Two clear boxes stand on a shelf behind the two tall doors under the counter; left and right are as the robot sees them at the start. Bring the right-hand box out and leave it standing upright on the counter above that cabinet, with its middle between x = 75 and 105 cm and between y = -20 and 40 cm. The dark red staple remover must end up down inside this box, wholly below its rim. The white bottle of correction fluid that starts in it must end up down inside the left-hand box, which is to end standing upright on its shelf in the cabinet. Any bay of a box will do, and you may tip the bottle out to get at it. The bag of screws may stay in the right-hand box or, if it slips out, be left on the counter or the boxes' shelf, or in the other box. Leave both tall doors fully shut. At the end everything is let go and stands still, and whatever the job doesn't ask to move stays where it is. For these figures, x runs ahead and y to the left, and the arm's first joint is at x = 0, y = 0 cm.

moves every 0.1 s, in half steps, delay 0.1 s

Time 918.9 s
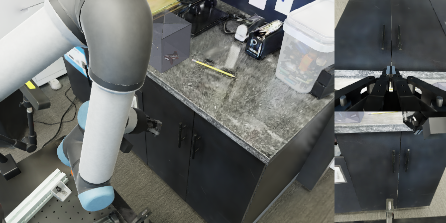C547 R494690411550571550429500570001

hold
R500500500500500500540
R500500500500500500540
R500500500500500500540
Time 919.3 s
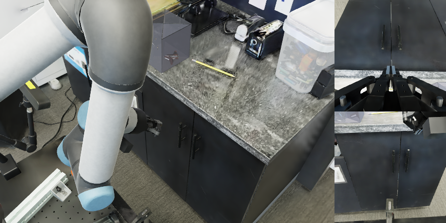C547 R494690411550571550429500570007

R500500500500500500540
R500500500500500500540
R500500500500500500540
R500500500500500500536
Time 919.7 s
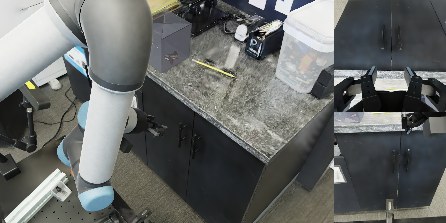C547 R494690411550571550429500570055

R500500500500500500524
R500500500500500500512
hold
hold
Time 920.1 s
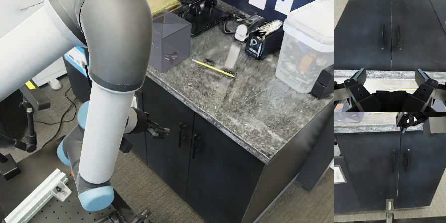C547 R494690411550571550429500570085

hold
hold
hold
hold
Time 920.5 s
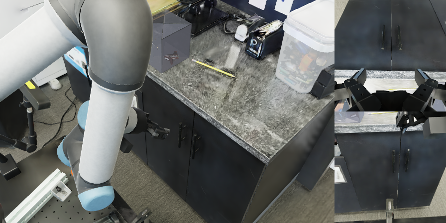C547 R494690411550571550429500570085

hold
hold
hold
hold
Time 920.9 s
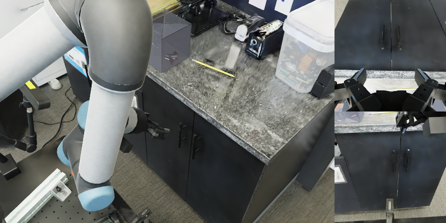C547 R494690411550571550429500570085

hold
hold
hold
hold
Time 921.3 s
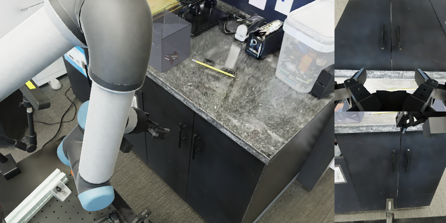C547 R494690411550571550429500570085

done
